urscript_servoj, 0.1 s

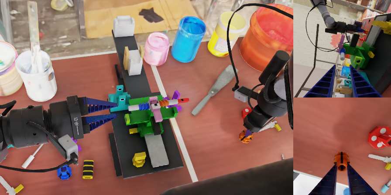R joints -56 -72 79 -94 -80 56 -75, 307 -337 63, -1 5 -100, 38 -92 -4, 23. L joints -60 50 -100 -48 -154 85 -54, 375 96 238, -4 -100 -1, -26 2 -97, 34. Camera 38 198 856, 49 -26 -83, -28 -95 14
servoj([-0.9740, -1.2530, 1.3865, -1.6338, -1.4037, 0.9706, -1.3003]) # right
rq_move(198) # right
servoj([-1.0476, 0.8732, -1.7540, -0.8340, -2.6944, 1.4810, -0.9368]) # left
rq_move(172) # left

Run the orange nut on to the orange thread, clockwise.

servoj([-0.9362, -1.3496, 1.2896, -1.6411, -1.6912, 0.9066, -1.5692]) # right
rq_move(255) # right
rq_move(170) # left
